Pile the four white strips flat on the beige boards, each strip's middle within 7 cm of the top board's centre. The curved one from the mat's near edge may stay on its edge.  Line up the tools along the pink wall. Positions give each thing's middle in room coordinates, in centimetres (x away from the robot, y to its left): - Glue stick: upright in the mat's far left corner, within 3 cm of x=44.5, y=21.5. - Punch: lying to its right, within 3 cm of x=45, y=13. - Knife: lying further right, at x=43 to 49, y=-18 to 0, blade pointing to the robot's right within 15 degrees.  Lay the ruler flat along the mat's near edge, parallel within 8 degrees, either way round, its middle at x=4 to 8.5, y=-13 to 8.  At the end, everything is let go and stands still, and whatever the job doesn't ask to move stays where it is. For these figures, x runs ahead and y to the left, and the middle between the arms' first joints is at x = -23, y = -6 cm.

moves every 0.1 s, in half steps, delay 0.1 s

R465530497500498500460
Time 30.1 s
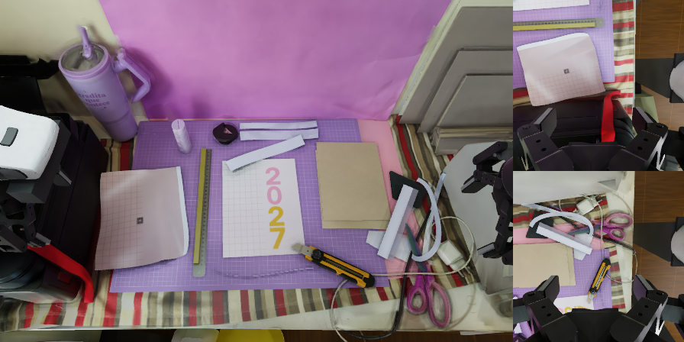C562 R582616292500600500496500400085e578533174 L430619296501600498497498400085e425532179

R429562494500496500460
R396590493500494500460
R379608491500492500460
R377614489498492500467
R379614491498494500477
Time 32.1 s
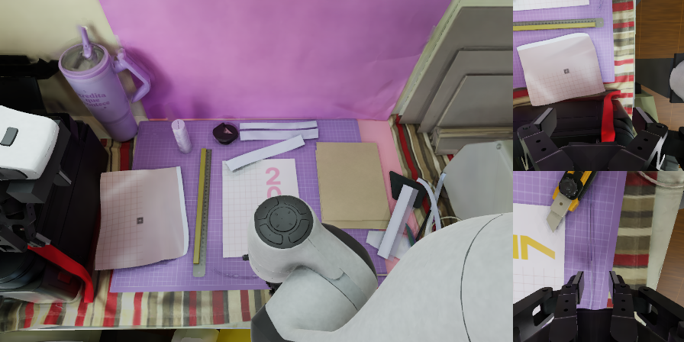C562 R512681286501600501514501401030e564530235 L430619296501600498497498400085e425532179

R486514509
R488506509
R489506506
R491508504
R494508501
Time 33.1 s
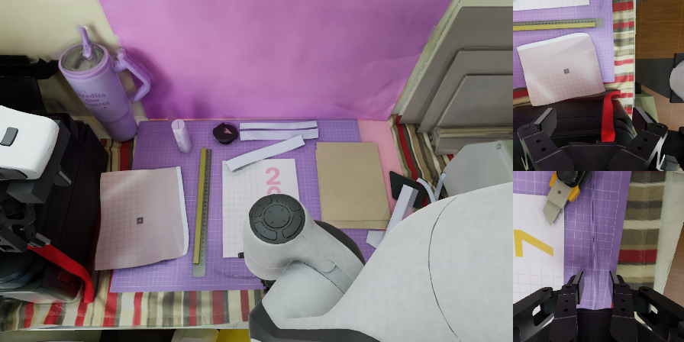C562 R510684287500600500513500401030e562532241 L430619296501600498497498400085e425532179

hold
R500504500
R498512502
R496518503
R496524501
R496524501
R496520501
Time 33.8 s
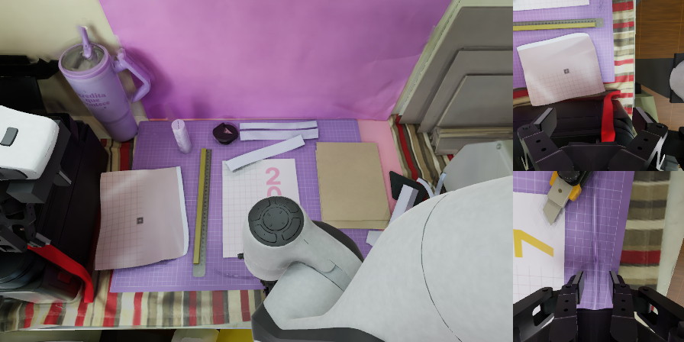C562 R510686288500600500514500401030e561533242 L430619296501600498497498400085e425532179

R496514501
R496508503
R496504503
hold
R500500500500502500470
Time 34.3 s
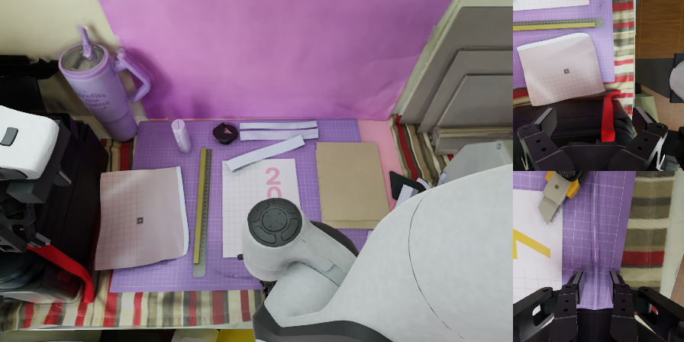C562 R509688288500600500514500401030e560534245 L430619296501600498497498400085e425532179

R500500500500502500470
R502500500500502500473
R502500500500500500483
R502500500500500500492
R502502498
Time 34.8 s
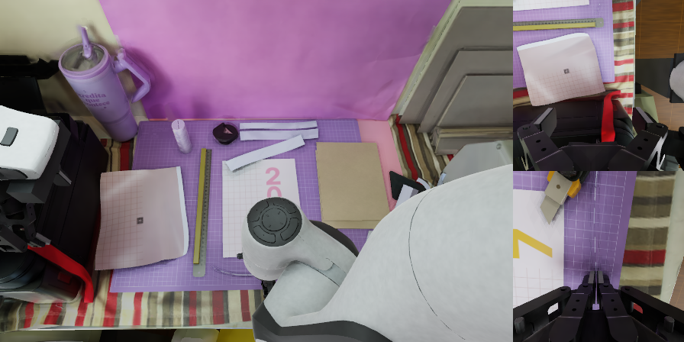C562 R509688288500600500513500401002e560534244 L430619296501600498497498400085e425532179

R502494498
R502484498
R502470498
R502456498
R500438510
R505424523
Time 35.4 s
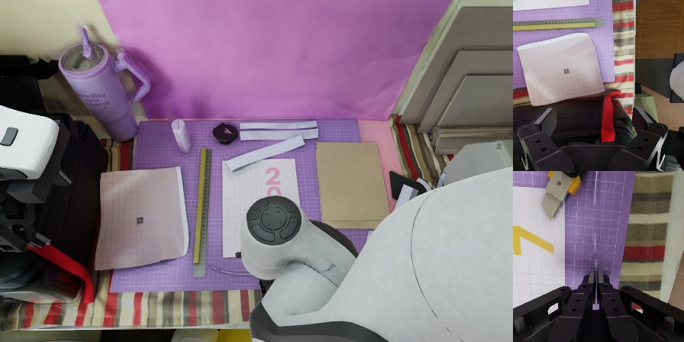C562 R508686288499600500512500401002e561533243 L430619296501600498497498400085e425532179

R509436523
R511454512
R512474499
R512486491495498497498
R512488489495498497498
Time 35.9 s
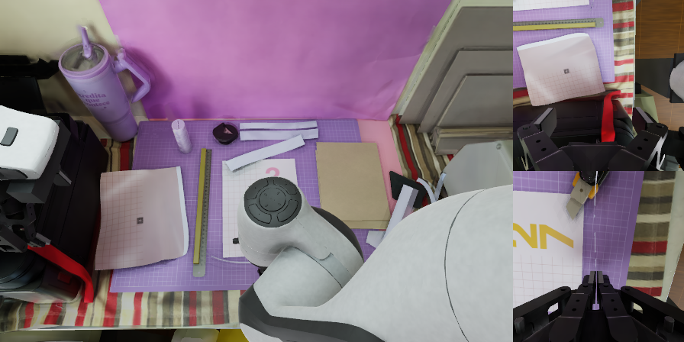C562 R507679292499600502512502401002e563531238 L430619296501600498497498400085e425532179

R510488490
R509488494
R507490496
R506492499
R504496497
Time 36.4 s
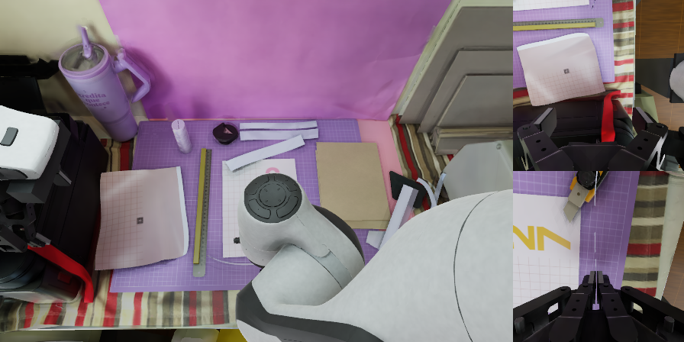C562 R508677291500600500513500401002e563530237 L430619296501600498497498400085e425532179

R504500497
R503502495
R504504497
hold
hold
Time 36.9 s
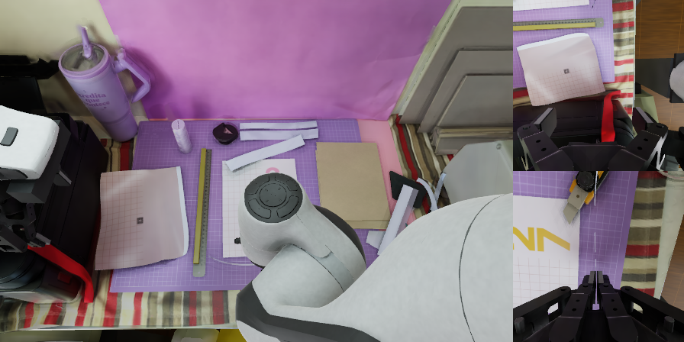C562 R509677291500600500513500401002e564530236 L430619296501600498497498400085e425532179

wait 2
R531500530500524500498
R566500560500546500498
R596500586502566500498
R610502597502574500498
R609502600500578500498
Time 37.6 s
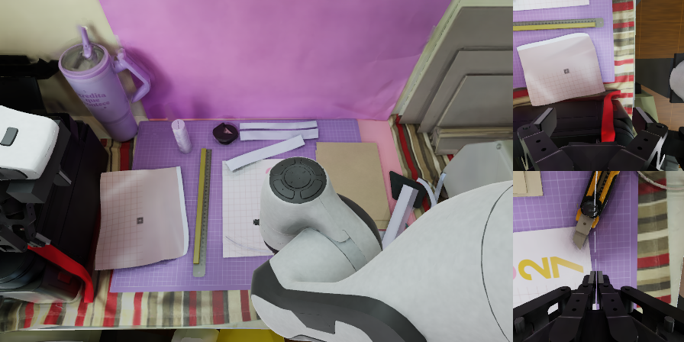C562 R516677297500600500497500400002e565530237 L430619296501600498497498400085e425532179

R601500599500578502498
R595502601500578502498
R593506603498578500498
R593510603498580500498
R594514605496580501498
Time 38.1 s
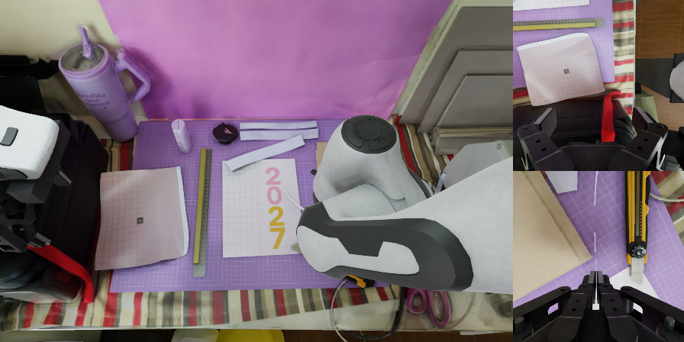C562 R539675314500600502450501413002e571530240 L430619296501600498497498400085e425532179

R594516607496580501498
R596518608496580501498
R597518610496580499498
R597518612494580499498
R590526606494574501498
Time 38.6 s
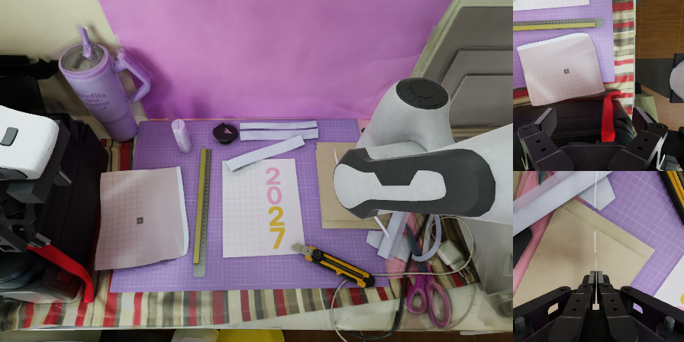C562 R562675333500600502412501453002e575534248 L430619296501600498497498400085e425532179

R583534601496568501498
R557550576496550499498
R532564555496532499498
R509560535496518499498
R500550527498510498498
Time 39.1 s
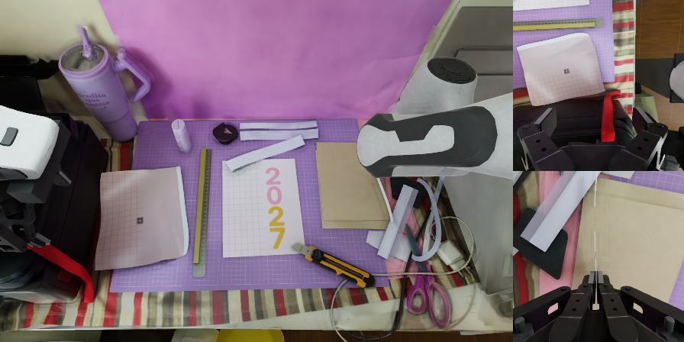C562 R576679345499600501401499484002e578539257 L430619296501600498497498400085e425532179

R498540527500508498498
R498532527502506498498
R498524527
R497520525
R497516525
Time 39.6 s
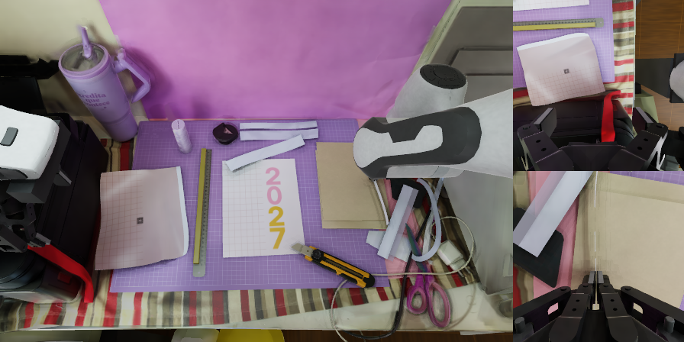C562 R576684345499600499401499486002e578542261 L430619296501600498497498400085e425532179

R497514523
R497514523502504500514
R497514523502504500514
R498514521502504498512
R499512515
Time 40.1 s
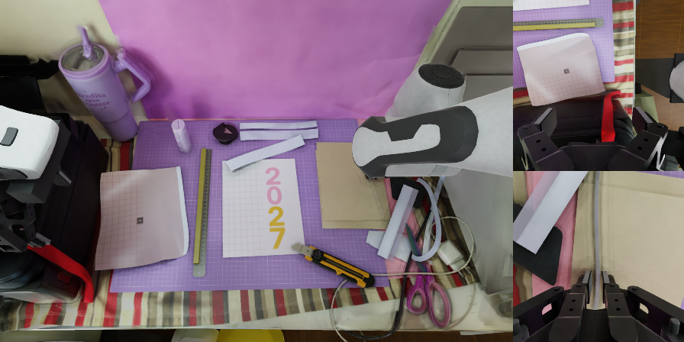C562 R576685347499600499401499487014e578543262 L430619296501600498497498400085e425532179

R500508508
R503502504
R504498499
R504494499
R504494497
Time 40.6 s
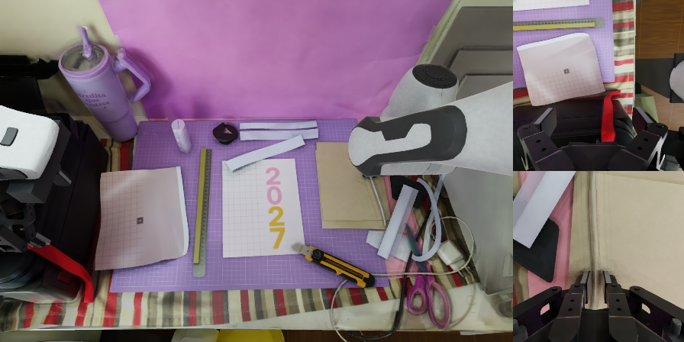C562 R575687349500600500401500489016e577544264 L430619296501600498497498400085e425532179

R501494496
R501496496
R501496496
R501496496
R501496496
R501496496
R501496496
R501496496
R501498494
R501498494
R501500494
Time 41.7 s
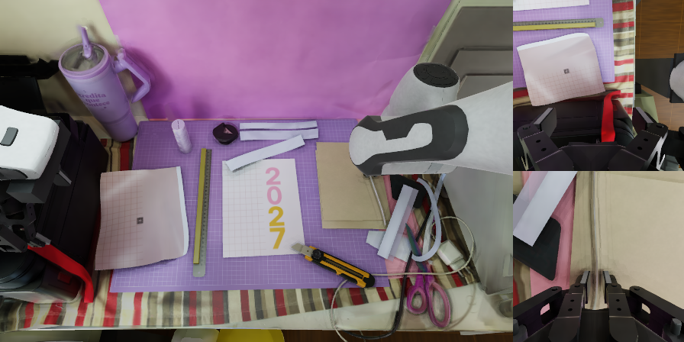C562 R576686349500600500401500488016e577544264 L430619296501600498497498400085e425532179

R501500494
R499500496
hold
hold
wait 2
R496468499500492500500 L520526535501514512481
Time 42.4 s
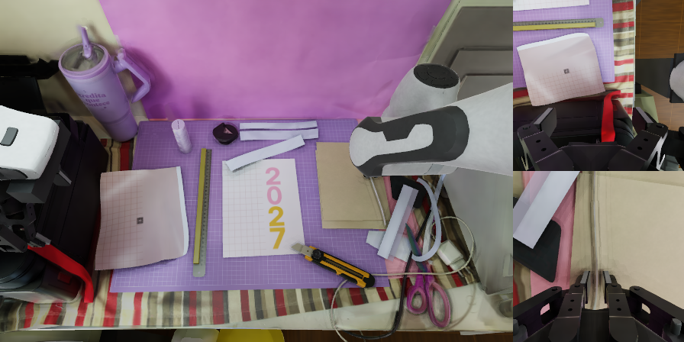C562 R576686348500600500401500488016e577544263 L430619296501600498497498400085e425532180

R493438497500486500500 L541550567503528526481
R482426494500464502500 L558574598504540538484
R471426490500444502500 L571590614503546542494
R460442486498420502500 L573596624505544542500
R455456483498404500500 L574596629507544542500
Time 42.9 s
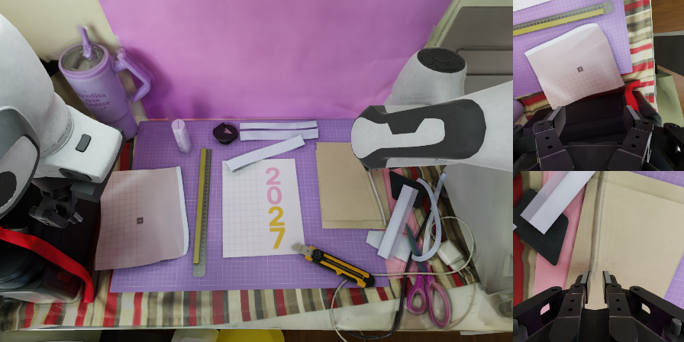C562 R573676349501600501405501470016e577540258 L437628307484599505478501403066e428528192

R454466483498396500500 L572596630510542539500
R454470483498392500500 L575596631512542538500
R456468485496390501500 L573596632516542536500
R456466485496388501500 L573596634519542533500
R456466487498388502500 L574598636521542530500
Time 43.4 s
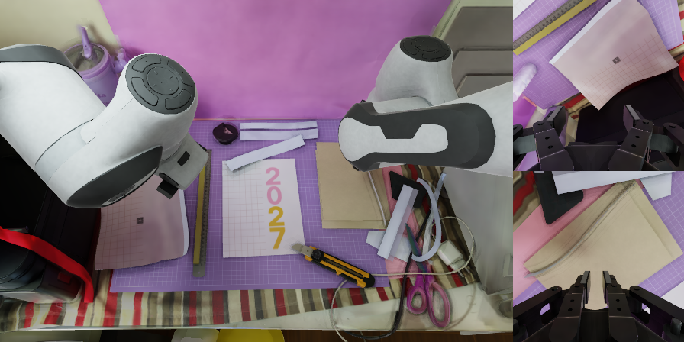C562 R563669346501600501443501418016e577536253 L449643328461589522449499414066e433526221

R454466487498388502500 L576598635522542528500
R456466487498388500500 L575600631523540524500
R456466487498388500500 L576600629525538521500
R471476490498420500500 L557596613520530516500
R486486493498452500500 L531590600517520513500
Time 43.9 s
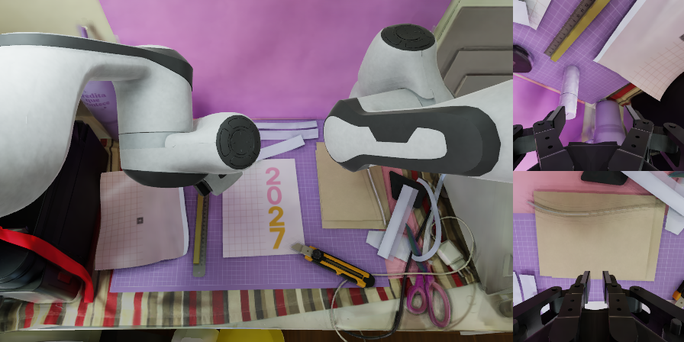C562 R554663344501600501509501400016e576534249 L461658350456576548426500432066e436533248

R499496496498476500500 L511562571510510508500
R504500499498488500500 L502538547507502505500
R504502499498492502500 L502516528505500503500
R502502500498494502500 L502504520505500503500
L503500514505500503500
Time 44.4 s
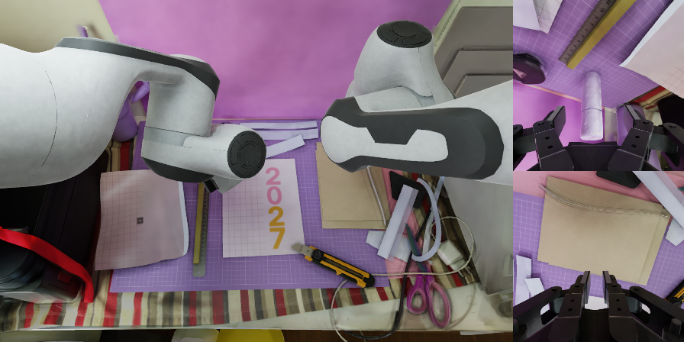C562 R553662344501600501523501403016e576533248 L464667359457573553422500437066e438540260

L500502510505500503500
L499506506
R496502501 L501508504
L500506502
L500504502
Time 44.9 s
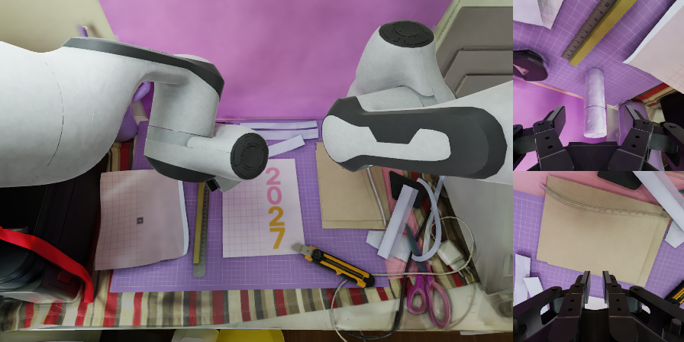C562 R553662344501600500525500403016e576533248 L464667360456571555422500438066e439541261

hold
hold
hold
hold
hold
L496494501
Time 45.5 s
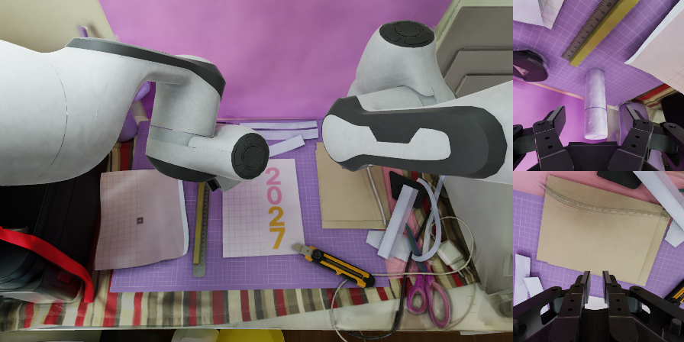C562 R553662344500600500524500403016e577533248 L464668361456571555422500437066e439541261

L493490504
L493490504
L495492503
L484510514
L475528526
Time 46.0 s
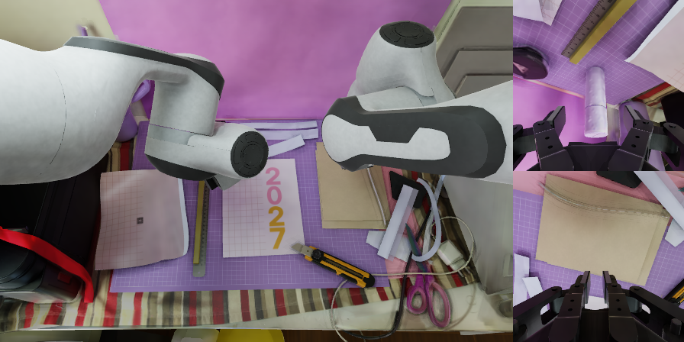C562 R553662343500600500524500403016e577534248 L464667361455570555422500437066e439542262

L467546538
L466562544
L474562540
L483556536497500495500
L492544528496502493500
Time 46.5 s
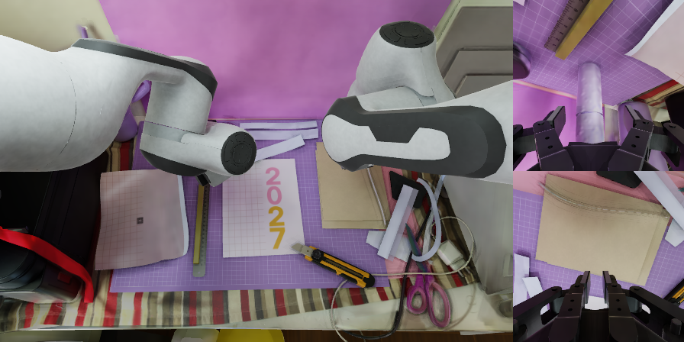C562 R553662343500600500524500403016e577534248 L457674367453569555423498437066e439546267

L495534526498502492500
L500522518498502492500
L502514512498502492500
L506510507498502492500
L505506503496502493500
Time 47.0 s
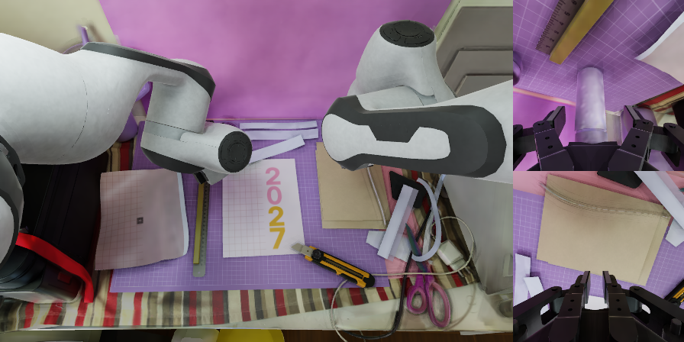C562 R553662344500600500524500403016e577534248 L455678370453569555423498436066e439549271

L506506501496502493460
L506506501496502493460
L504506499497502495460
L502504500497502496460
L502502500498502498460
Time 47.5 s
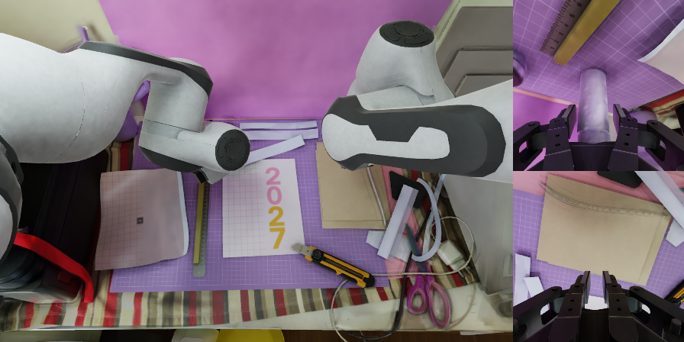C562 R553662344500600500524500403016e577534248 L456679370455570555423500437038e438550271

L502502500498502500467
L502494498498502500470
L502488498498502500470
L502478500498502500470
L502468500
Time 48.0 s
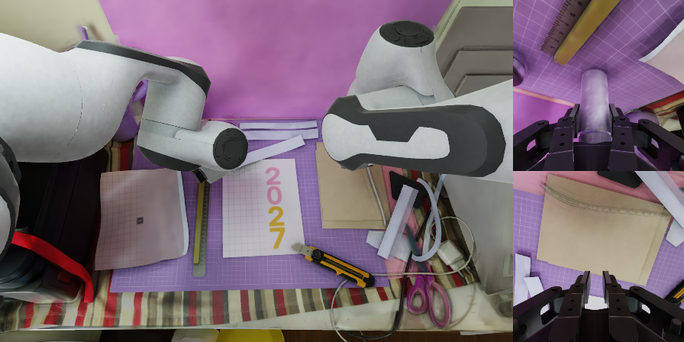C562 R553662344500600500524500403016e577534248 L456679371456571555422500437031e438549271

L500470498
L499472496
L498478492
L498482490
L498482490
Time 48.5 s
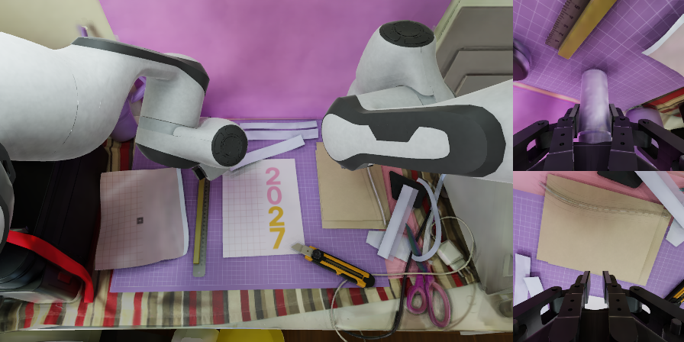C562 R553662344500600500524500403016e577534248 L456677372456571556422501438031e437549271

L498482490
L496484491
L496488491
L496494491
L496498491
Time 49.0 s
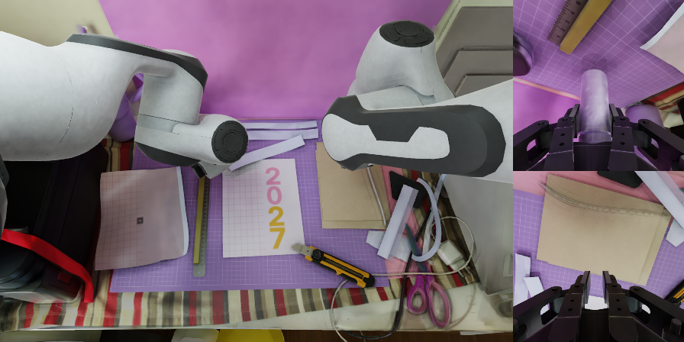C562 R553662344500600500524500403016e577534248 L456675371456571555422500438031e437548270

L497502495
hold
hold
hold
hold
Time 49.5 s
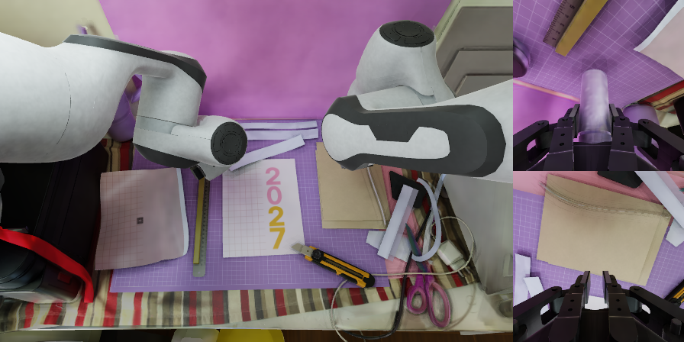C562 R553662344500600500524500403016e577534248 L456675370456571555422500438031e437547269

L475500519
L450500535
L429500552
L419500564
L423506569
L431514570
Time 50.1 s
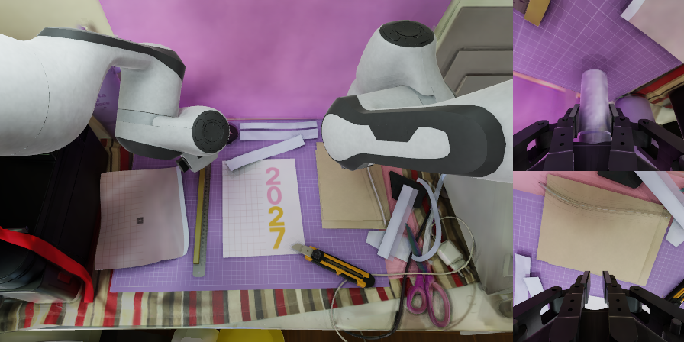C562 R553662344500600500524500403016e577534248 L445674375454571553424499435031e433547270

L459526556502506500490
L484534540502506500490
L504538530502506500490
L511536524504506501490
L511528524504506501490
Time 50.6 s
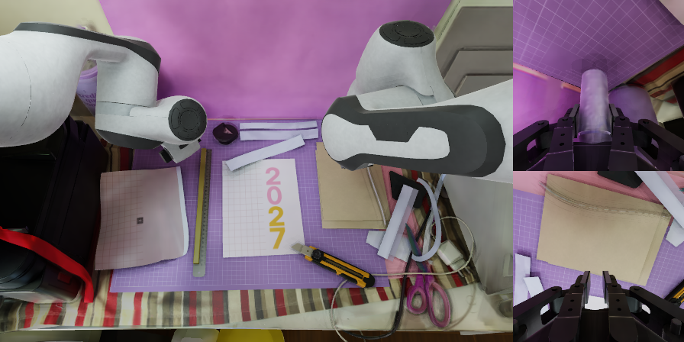C562 R553662344500600500524500403016e577534248 L437676379454572552424499435031e430550272

L511520524506506501490
L511514524506504499490
L509512525506504499490
L509512523506504499490
L509512523506504499490
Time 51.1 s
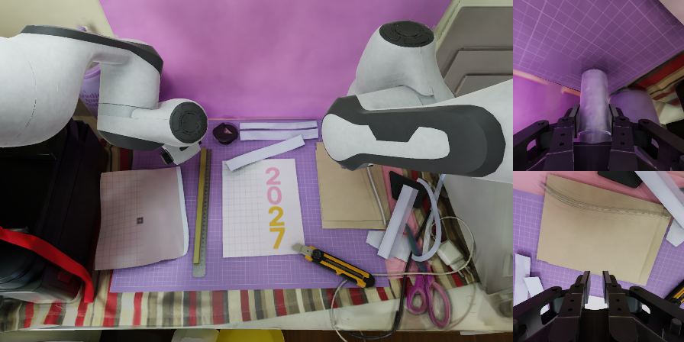C562 R553662344500600500524500403016e577534248 L437677380455572553423498436031e430551274

L508512519506502499530
L505512513504500499530
L504506507502500500530
L501502504502500500522
L498498500500500500512
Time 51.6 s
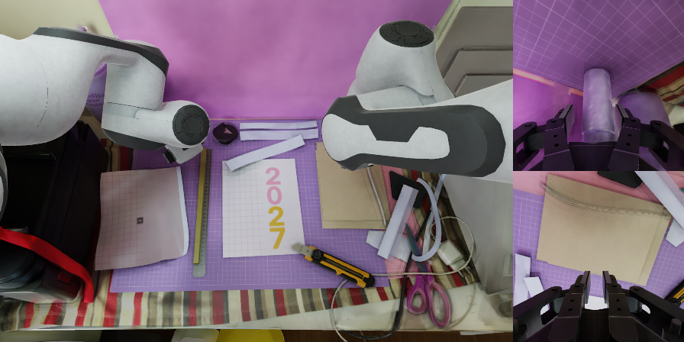C562 R553662344500600500524500403016e577534248 L438679382456571555422500437052e431553275

L498498498
L497498496
L499498496
L499498496
L499498496
L499498496
L499498496
L499498496
L499498496
L499498496
L499498496
L499498496
L499498496
L499498496
L499498496
L499498496
L499498496
L499500496
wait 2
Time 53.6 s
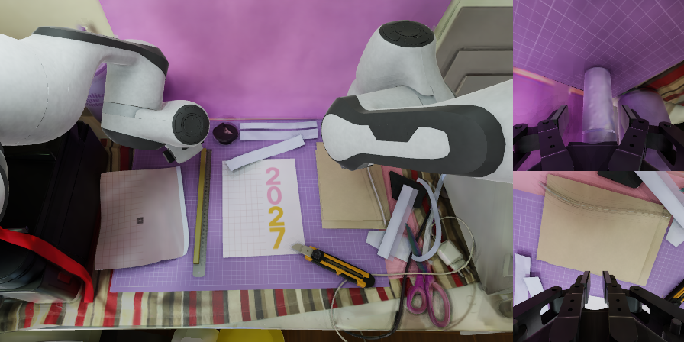C562 R553662344500600500524500403016e577534248 L438679383456571555422500437060e431553275

hold
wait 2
L514474481
L531450463
L547432449
L554424444500500500500
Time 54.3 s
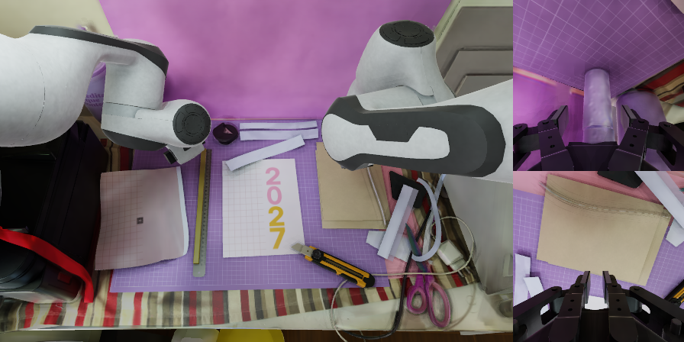C562 R553662344500600500524500403016e577534248 L439677381456571554422500437060e431551274

L581450458491496494525
L603480476479492486525
L627512500471490480522
L639536520466490476513
L642554535464490475500
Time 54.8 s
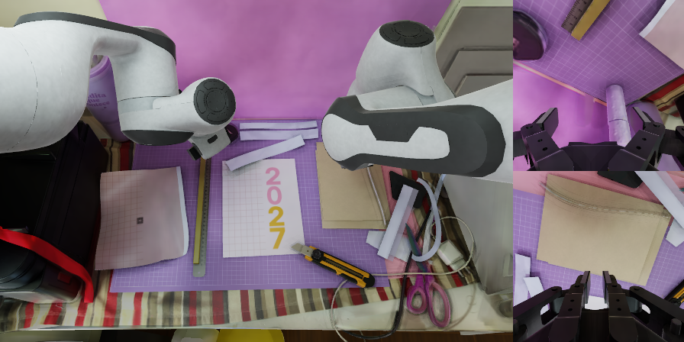C562 R553662344500600500524500403016e577534248 L459668373464582545424502435083e434546268

L644570545464490475500
L615586543469490480500
L588598539476492485500
L551580530484494493500
L525558523491496498500
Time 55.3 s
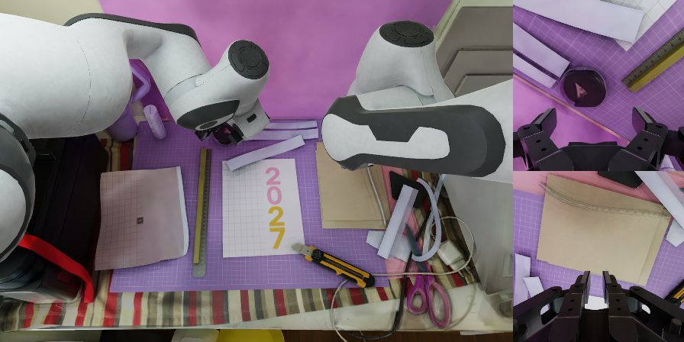C562 R553662344500600500524500403016e577534248 L481677376477593528427502432085e437556277

L512532520495496503500
L508516517
L507510513
L508510509
L508512507
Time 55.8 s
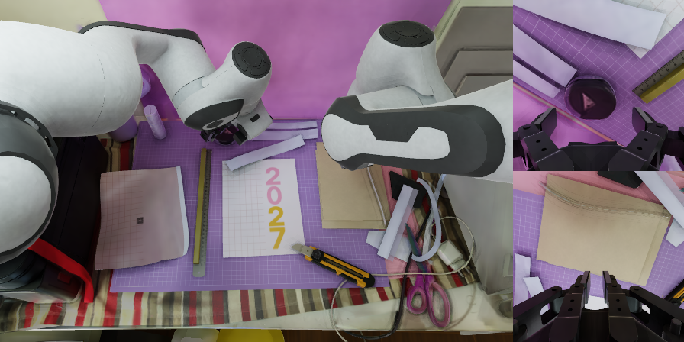C562 R553662344500600500524500403016e577534248 L483681378478594526427501431085e438561281

L507512505
L503508504
L498504502
hold
L496496501
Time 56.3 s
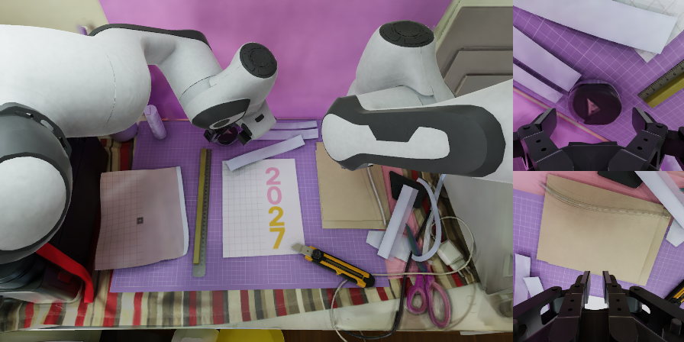C562 R553662344500600500524500403016e577534248 L484683379476594524428499431085e439564282

L498496498
L498496498
L498496498
L498496498
L498496498
L498496498
L497496496
L498504498
L498512498
L498518498
L498526498
L498532498
L498534500
L498530502
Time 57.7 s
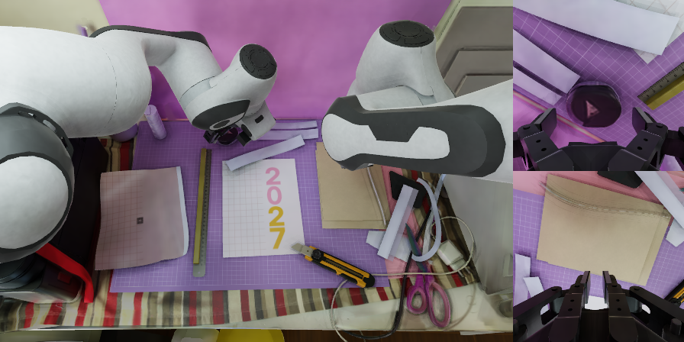C562 R553662344500600500524500403016e577534248 L484684379476594523428499431085e439564283

L501526504
L504520507
L504516509
L504512509506500499500
L504512511506500499500
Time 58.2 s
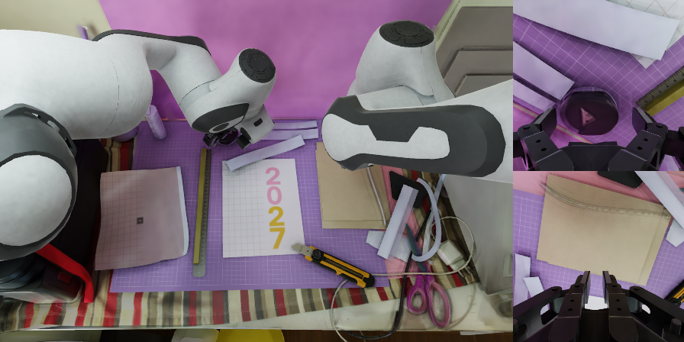C562 R553662344500600500524500403016e577534248 L483687378475594522428497430085e439565283

L506512509506500499460
L508512509506500499460
L508508507506500499460
L505506505504500499460
L503502505504500499460
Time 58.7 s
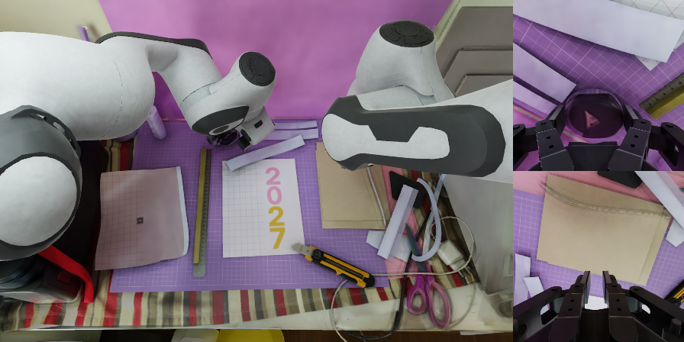C562 R553662344500600500524500403016e577534248 L484688378476594523428499431063e440566283

L501502506502500500460
L499496506502500500460
L499488506
L499470504
L499454504
L498456500
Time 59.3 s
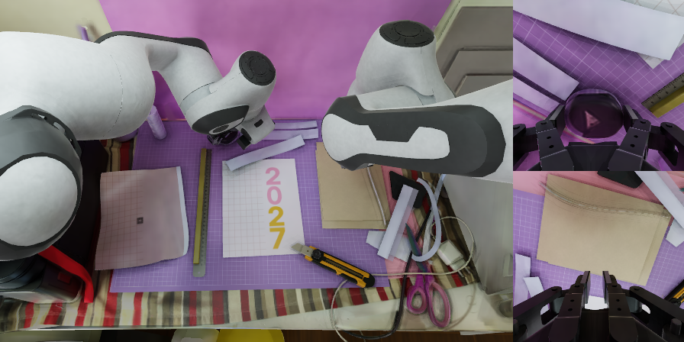C562 R553662344500600500524500403016e577534248 L484687379476594524428500431062e440566283

L499462496
L498472490
L497482486
L497486484
L497486484
